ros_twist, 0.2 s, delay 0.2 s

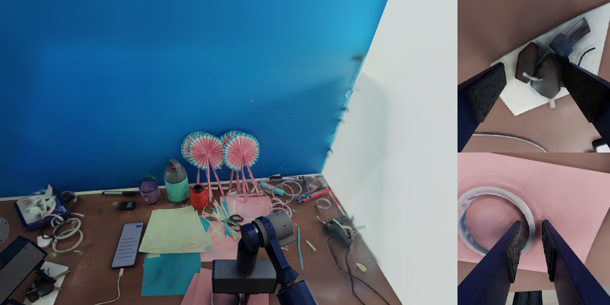R 334 -40 22, -3 2 -100, 1 -100 -2, 21. L 351 549 23, 6 3 -100, 96 -29 5, 65. Base. Camera 115 -2 725, 78 0 -63, 0 -100 0

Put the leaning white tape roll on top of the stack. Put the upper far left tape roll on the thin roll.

right_twist: {linear: {x: 0.123, y: -0.075, z: 0.174}, angular: {x: -0.07, y: -0.12, z: 0.16}}
right_gripper: {position: 0.020}
left_twist: {linear: {x: 0.089, y: 0.004, z: 0.178}, angular: {x: -0.03, y: -0.06, z: -0.48}}
left_gripper: {position: 0.058}
cmd_vel: {linear: {x: 0.000, y: 0.000}, angular: {z: 0.00}}
